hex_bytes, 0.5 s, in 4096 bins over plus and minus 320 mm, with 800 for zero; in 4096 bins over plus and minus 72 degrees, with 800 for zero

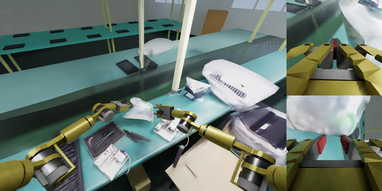R 91 719 660, -48 59 66, -7 -77 64, 38. L -96 704 706, 44 59 68, 84 0 -54, 0. Base. Camera 838, 0 65 76, 100 0 0

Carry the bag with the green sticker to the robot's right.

77F83F85F80D8247EC8758267EC88A81980D7F1FFF800800800
